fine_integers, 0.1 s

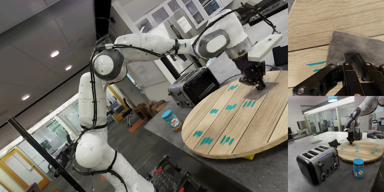R 658 -239 71, 2 5 -100, -99 10 -1, 15. Camera 112 -680 432, 27 95 -15, 72 -30 -62
65757,-23885,7058,-20731,22987,399,1490

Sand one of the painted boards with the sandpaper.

62115,-24233,6738,-20983,23087,689,1449
